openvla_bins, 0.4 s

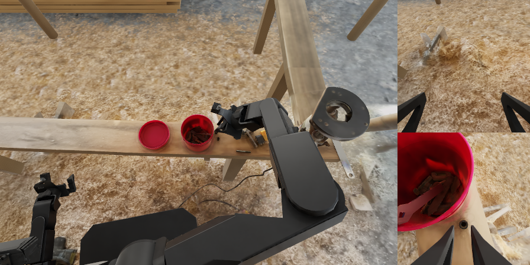R 75 -19 747, -56 19 81, 29 -87 40, 22. L -639 213 947, -23 -49 84, 97 -13 19, 99. Base. Camera 732, -3 -41 -91

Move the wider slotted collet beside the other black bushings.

128 131 137 128 129 128 56 128 128 128 128 128 128 253 128 128 128
